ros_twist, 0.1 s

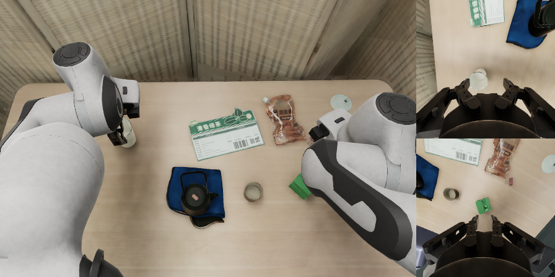R 428 -332 175, 0 0 -100, 41 -91 0, 32. L 602 209 157, 3 -1 -100, -100 -6 -3, 85. Camera 213 -20 903, 41 -2 -91, -6 -100 -1

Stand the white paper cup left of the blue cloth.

right_twist: {linear: {x: 0.000, y: 0.000, z: 0.000}, angular: {x: 0.00, y: 0.00, z: 0.00}}
right_gripper: {position: 0.032}
left_twist: {linear: {x: 0.028, y: 0.045, z: -0.001}, angular: {x: 0.00, y: 0.01, z: 0.04}}
left_gripper: {position: 0.085}
